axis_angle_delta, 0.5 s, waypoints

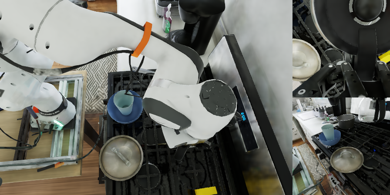R 540 -265 273, 1 1 -100, 86 -51 1, 32. Camera 395 -406 905, 5 45 -89, 100 -9 0

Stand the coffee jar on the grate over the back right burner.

position: 1.7 -9.0 -2.8; rotation: -0.55 0.63 -0.54 1.3; gripper: 0.0
